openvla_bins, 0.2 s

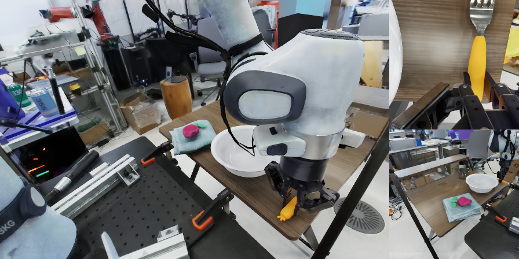R 215 169 418, 13 85 51, 63 33 -70, 21. Camera 420, -15 -83 -53

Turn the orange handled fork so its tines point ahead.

128 128 128 128 128 127 1
